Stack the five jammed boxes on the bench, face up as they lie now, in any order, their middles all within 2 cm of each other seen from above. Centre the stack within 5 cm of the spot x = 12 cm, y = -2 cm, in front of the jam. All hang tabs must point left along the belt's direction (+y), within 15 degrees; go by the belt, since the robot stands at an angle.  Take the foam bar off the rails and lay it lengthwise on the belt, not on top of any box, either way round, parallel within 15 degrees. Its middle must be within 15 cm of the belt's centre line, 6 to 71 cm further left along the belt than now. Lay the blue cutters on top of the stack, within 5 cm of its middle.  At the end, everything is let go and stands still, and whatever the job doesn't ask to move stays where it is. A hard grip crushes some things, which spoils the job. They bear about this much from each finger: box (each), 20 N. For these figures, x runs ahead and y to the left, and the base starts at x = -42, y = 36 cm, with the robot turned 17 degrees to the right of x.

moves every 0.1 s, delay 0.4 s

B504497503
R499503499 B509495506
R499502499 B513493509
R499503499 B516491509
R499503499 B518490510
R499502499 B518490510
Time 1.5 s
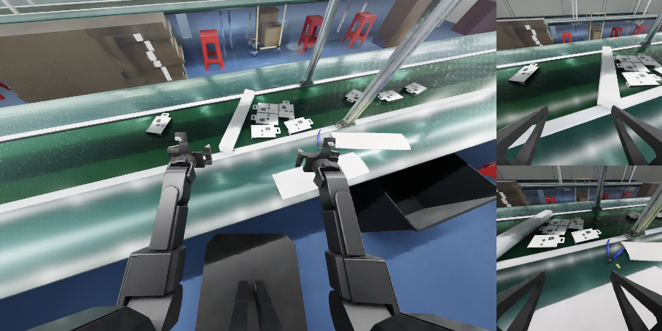C559 R564609336502537593600500498099e572604215 L450606341500536593600502499099e437604221

R498502500 B518489511
R499502500 B518489511
B518489511
B518489510
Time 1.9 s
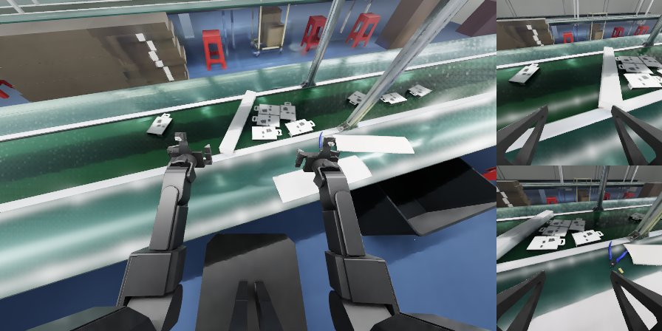C559 R561611335500537593600500499099e570607214 L446609338499536593600502500099e435607218

B518490510
B518490510
B518490511
B518489511
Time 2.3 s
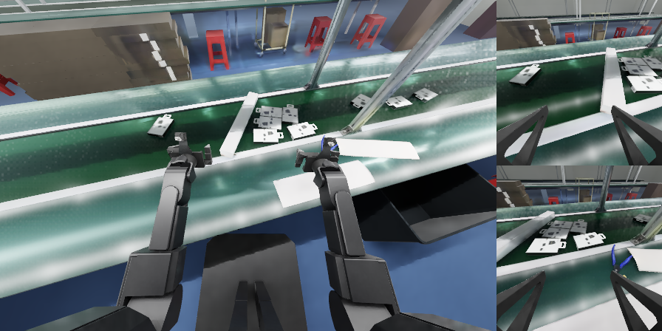C559 R561612337500537593600500500099e571607216 L447609340499536593600502500099e435607220

B518489511
B518489511
B518489510
B518489510
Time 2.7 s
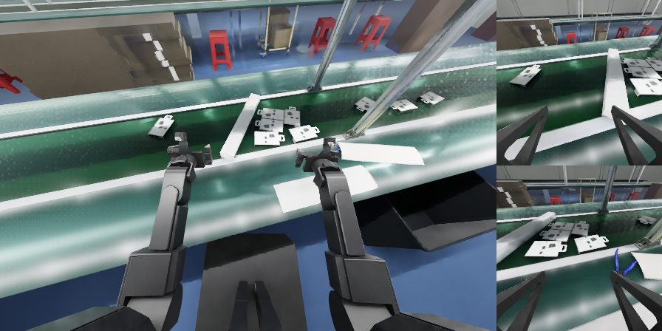C560 R563615335499537593600500501099e574611215 L449613338498536593600502501099e438611217

B518490510
B518490511
B518490511
B518489511
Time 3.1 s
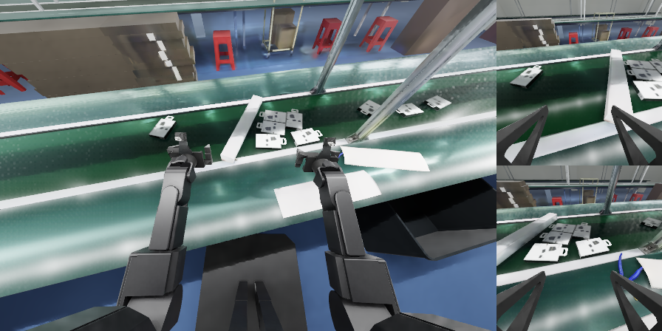C560 R562614334501537593600500499099e571609214 L448611338500536593600502500099e436609218

B517489511
B517489510
B517489510
B518489510
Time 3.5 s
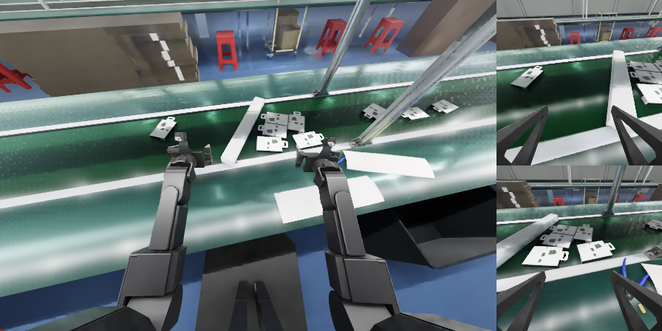C560 R562612333500537593600500500099e572608212 L448610336499536593600502501099e437608215

B518489511
B518490511
B518490511
B518490510
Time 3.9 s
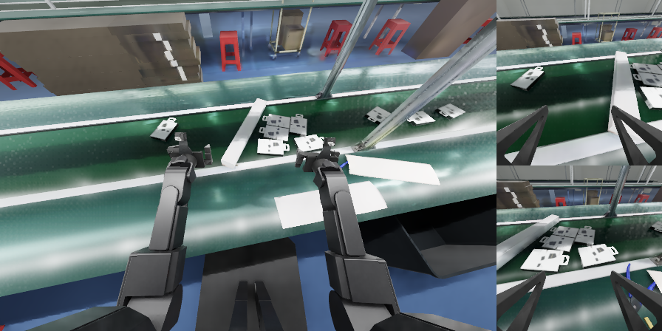C559 R566613334500537593600500500099e577608213 L452610336498536593600502501099e441608216

B518489510
B518489510
B518489511
B518489511
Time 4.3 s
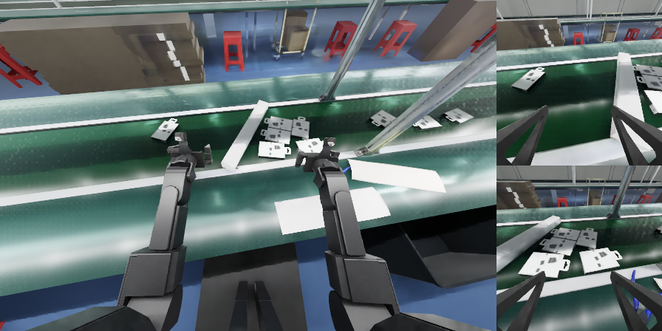C559 R563613338500537593600500500099e573609217 L448611340498536593600502501099e438609220

B518489511
B518489511
B517489510
B517489510
